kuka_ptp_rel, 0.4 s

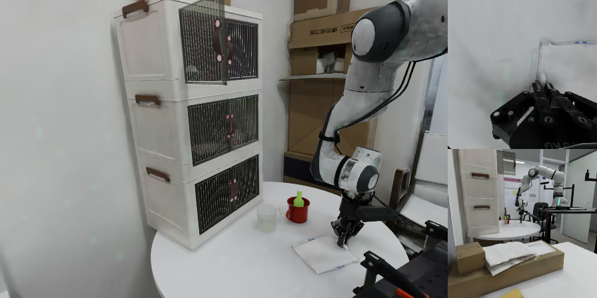R joints -17 64 -3 -108 57 164 -65, 459 -184 15, 4 18 -98, 17 97 18, 10. Camera -8 498 606, 85 -44 -29, -47 -88 -5

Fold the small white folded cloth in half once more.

PTP_REL {A1 25.88, A2 4.92, A3 -13.42, A4 -2.88, A5 -1.59, A6 8.68, A7 21.67}
GRIP(0.0)
